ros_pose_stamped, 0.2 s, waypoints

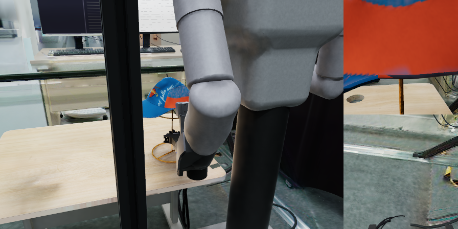R 570 -218 162, 80 12 -58, 14 -99 0, 70. L 277 165 87, 99 -5 -11, -5 -100 0, 4. Camera -570 431 513, 89 -28 -37, -30 -96 1
right_pose: {position: {x: 0.5701, y: -0.2176, z: 0.1623}, orientation: {x: -0.888, y: -0.064, z: -0.455, w: 0.033}}
right_gripper: {position: 0.0704}
left_pose: {position: {x: 0.2765, y: 0.1649, z: 0.0873}, orientation: {x: 0.745, y: -0.018, z: 0.666, w: 0.018}}
left_gripper: {position: 0.0035}

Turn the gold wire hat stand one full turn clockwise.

right_pose: {position: {x: 0.5614, y: -0.2111, z: 0.1697}, orientation: {x: -0.878, y: -0.094, z: -0.466, w: 0.051}}
left_pose: {position: {x: 0.2872, y: 0.1590, z: 0.1107}, orientation: {x: 0.741, y: -0.032, z: 0.670, w: 0.030}}
left_gripper: {position: 0.0000}
